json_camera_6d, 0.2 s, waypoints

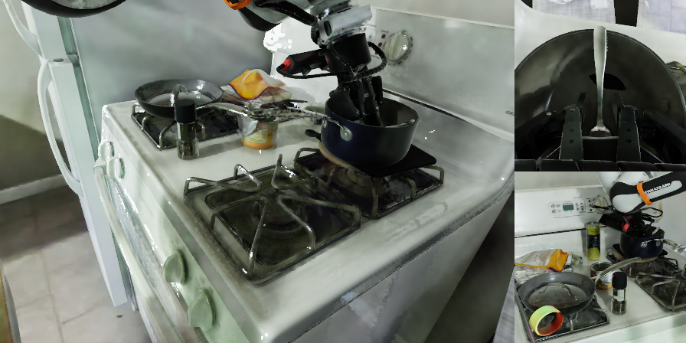R 207 -78 593, 33 93 13, -72 34 -61, 36. Camera 342, 5 -84 -53
{"arm": {"position": [0.207, -0.078, 0.593], "rotation": [0.610, -0.110, -0.785, -0.720, 0.337, -0.607], "gripper": 0.036}}

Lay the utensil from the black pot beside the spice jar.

{"arm": {"position": [0.207, -0.078, 0.594], "rotation": [0.610, -0.110, -0.785, -0.720, 0.337, -0.607], "gripper": 0.000}}
